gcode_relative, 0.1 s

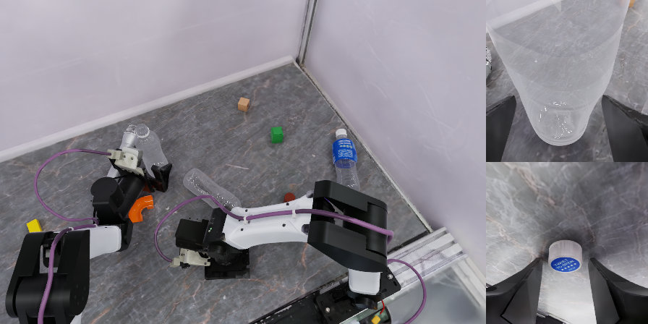R 178 -87 13, -1 -1 -100, 92 -39 -1, 46. L 521 25 61, 73 -68 -8, -68 -73 3, 85. Camera -3 -2 848, 46 -21 -86, -42 -91 0

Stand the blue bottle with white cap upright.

T1 G91 G1 X0.4 Y0.1 Z7.2 A0.0 B0.0 C0.0 S46.6
T2 G91 G1 X-6.7 Y7.2 Z6.1 A0.6 B0.5 C0.0 S85.2
